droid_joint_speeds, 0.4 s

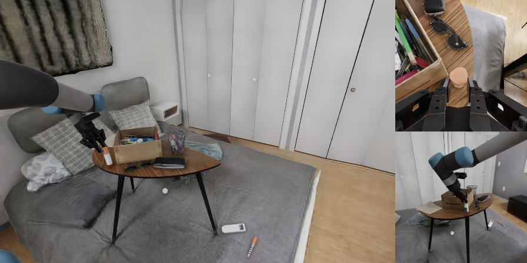R joints -164 -50 72 -97 -120 120, 646 194 102, -10 -54 -84, -98 17 0, 24. Camera -145 -395 572, 90 14 -41, 14 -99 -2

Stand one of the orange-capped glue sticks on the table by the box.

[0.00, 0.00, 0.00, 0.00, 0.00, 0.00, 0.55]
